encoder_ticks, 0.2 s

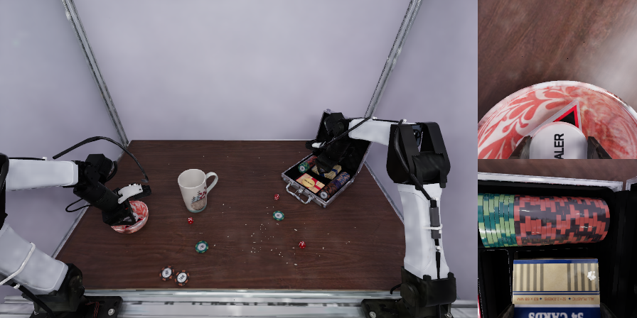R joints 7 129 104 -47 2 -36, 505 -338 55, 31 0 -95, 66 -72 21, 66. L joints 3 85 44 -39 18 60, 261 360 47, 17 -31 -94, -86 -51 1, 46. Camera -178 6 652, 77 1 -63, 1 -100 0
2132,3518,3234,1515,2072,1633,66,2080,3020,2547,1602,2253,2734,46

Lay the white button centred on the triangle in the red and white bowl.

2130,3517,3234,1515,2073,1633,52,2080,3020,2547,1602,2253,2732,59
